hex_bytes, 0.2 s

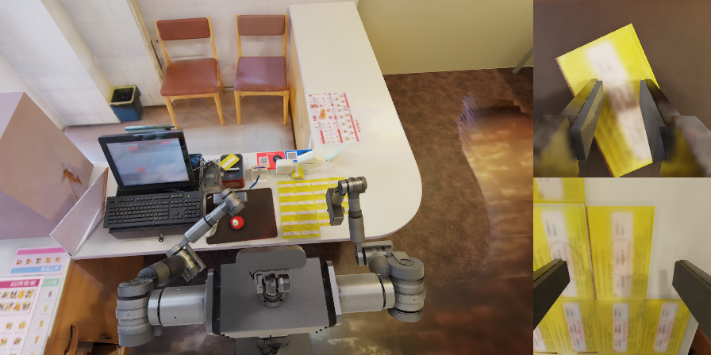R 285 1338 575, 1 100 0, 7 0 -100, 63. L -192 1372 679, -2 94 35, 100 0 6, 22. Camera 1390, -1 86 51, 100 2 0

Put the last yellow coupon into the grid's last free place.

8008008008008008003A18268867F3800800800B8E
